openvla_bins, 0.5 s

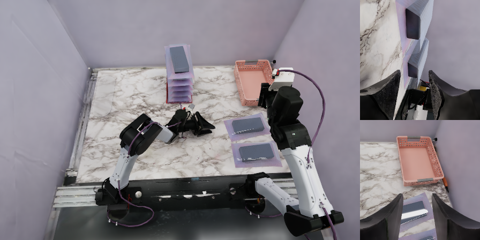R 344 -109 751, 19 -74 65, 97 4 -25, 43. L 153 42 1007, 93 -13 35, 23 -54 -81, 42. Camera 959, 1 -49 -87

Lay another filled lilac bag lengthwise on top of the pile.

146 131 121 126 114 144 126 147 131 142 129 128 127 126
